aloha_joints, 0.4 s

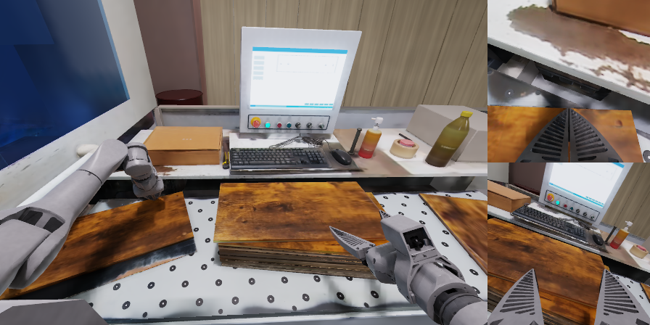R joints -155 6 6 -167 -21 -24 16, 118 -274 220, 92 -3 -38, 10 -94 33, 119. L joints 49 35 21 -71 -88 54 57, 434 402 34, 46 21 -86, 42 -91 0, 0. Base. Camera -225 23 615, 85 -1 -52, -1 -100 0
[0.848, 0.617, 0.370, -1.235, -1.534, 0.942, 0.994, 0.00, -2.706, 0.102, 0.107, -2.915, -0.367, -0.426, 0.277, 0.99, 0.000, 0.000, 0.000]

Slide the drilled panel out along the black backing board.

[0.782, 0.608, 0.408, -1.141, -1.497, 0.953, 0.936, 0.00, -2.706, 0.102, 0.107, -2.915, -0.367, -0.426, 0.277, 0.99, 0.000, 0.000, 0.000]
